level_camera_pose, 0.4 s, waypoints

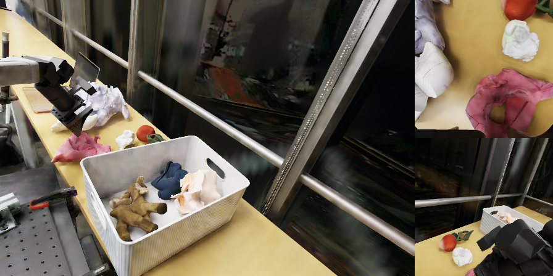R -391 468 697, 31 84 45, 79 4 -61, 68. Camera 560, 11 49 87, 97 -22 0
R402617424531584545579504439068

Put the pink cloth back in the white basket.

R403630428531584545578504438068
